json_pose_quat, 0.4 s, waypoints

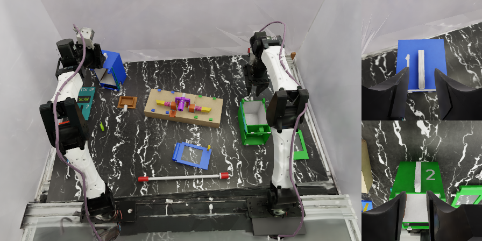R 446 -277 127, 10 0 -100, -1 -100 0, 32. L 601 370 207, 90 -26 -34, -28 -96 0, 36. Camera -184 18 967, 51 1 -86, -2 -100 -3
{"right": {"position": [0.446, -0.277, 0.127], "rotation": [0.001, -0.999, 0.004, -0.048], "gripper": 0.032}, "left": {"position": [0.601, 0.370, 0.207], "rotation": [0.082, 0.811, -0.116, 0.568], "gripper": 0.036}}

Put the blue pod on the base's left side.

{"right": {"position": [0.442, -0.278, 0.089], "rotation": [-0.001, -1.000, 0.008, -0.009], "gripper": 0.033}, "left": {"position": [0.629, 0.362, 0.182], "rotation": [0.082, 0.811, -0.117, 0.568]}}
